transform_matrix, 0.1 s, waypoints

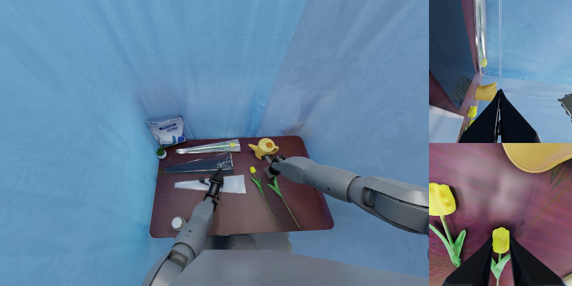R 506 -278 22, 8 -3 -100, 40 -91 6, 28. L 513 29 81, 95 -30 9, -2 23 97, 0. Base. Head 0 60. Camera 161 59 982, 51 0 -86, 0 -100 -1
right matrix: 0.912 0.402 0.077 0.506 0.405 -0.914 -0.028 -0.278 0.059 0.057 -0.997 0.022; gripper: 0.028
left matrix: 0.317 -0.018 0.948 0.513 0.925 0.227 -0.304 0.029 -0.210 0.974 0.089 0.081; gripper: 0.000
base: 0.000 0.000 0.000
head: 0.000 1.041

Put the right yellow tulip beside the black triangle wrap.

right matrix: 0.913 0.402 0.075 0.505 0.405 -0.914 -0.026 -0.279 0.058 0.054 -0.997 0.025; gripper: 0.022
left matrix: 0.311 -0.020 0.950 0.513 0.926 0.233 -0.299 0.029 -0.215 0.972 0.091 0.080
base: -0.001 -0.001 0.001
